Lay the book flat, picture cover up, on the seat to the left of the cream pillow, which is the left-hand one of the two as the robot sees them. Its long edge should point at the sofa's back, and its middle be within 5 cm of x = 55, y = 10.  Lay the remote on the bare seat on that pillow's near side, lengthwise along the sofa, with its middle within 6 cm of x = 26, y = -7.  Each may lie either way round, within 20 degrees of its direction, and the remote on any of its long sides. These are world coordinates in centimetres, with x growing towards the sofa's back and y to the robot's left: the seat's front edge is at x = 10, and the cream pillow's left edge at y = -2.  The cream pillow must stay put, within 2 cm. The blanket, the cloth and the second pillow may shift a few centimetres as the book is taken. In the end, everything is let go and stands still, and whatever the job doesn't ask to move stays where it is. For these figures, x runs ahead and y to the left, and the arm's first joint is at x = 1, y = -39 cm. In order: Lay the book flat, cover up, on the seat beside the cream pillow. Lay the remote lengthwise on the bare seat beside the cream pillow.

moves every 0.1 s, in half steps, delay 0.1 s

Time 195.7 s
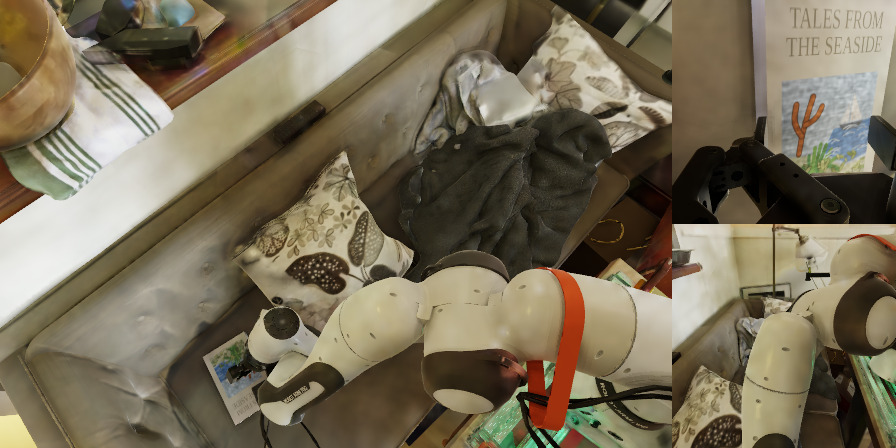C568 R444768254465591478424458450064e546632266

R526496421503504495481
R524502422503504495484
R519500437503504495487
R515498430503504497482
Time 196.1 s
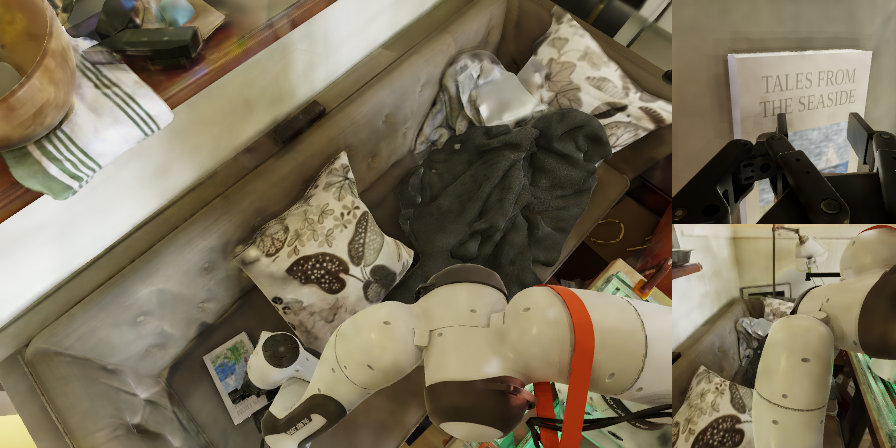C568 R446769243466592478423460450046e544629260

R514496426503504497485
R512496438503504497484
R512506438502502496479
R512516438502504496489
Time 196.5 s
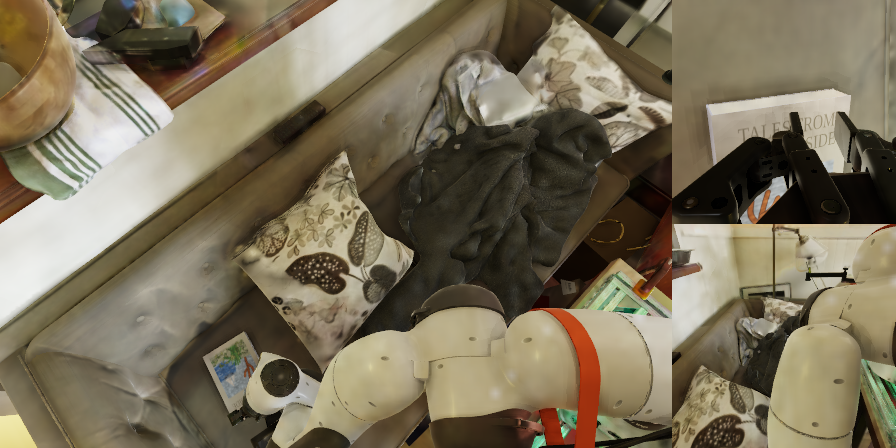C568 R447769231467592479423461449029e544629252

R508530458502504496490
R504542475
R499554490
R496562498
